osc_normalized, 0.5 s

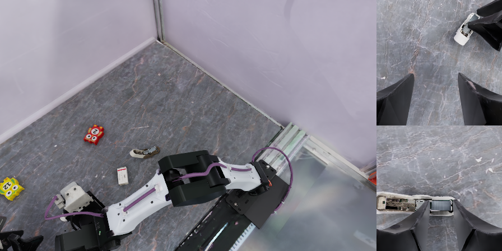R 326 106 39, 89 -8 -46, -8 -100 1, 32. L 341 252 106, 38 -73 -56, -85 -52 9, 58. Camera -1 8 805, 34 -36 -87, -72 -70 1

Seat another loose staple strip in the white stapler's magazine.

[-0.001, -0.002, 0.055, 0.000, 0.000, 0.000, 0.26, 0.000, 0.000, 0.000, 0.000, 0.000, 0.000, -0.37]
